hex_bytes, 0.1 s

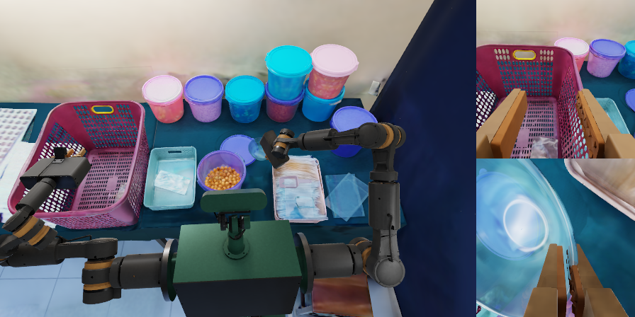R 121 988 644, -15 95 27, 46 31 -83, 2. L -517 668 459, -2 37 93, 100 -1 2, 30. Camera 1153, -1 84 54, 100 1 0

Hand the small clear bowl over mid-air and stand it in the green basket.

8247E87957FA7CF71FFFF80080080080080080097D
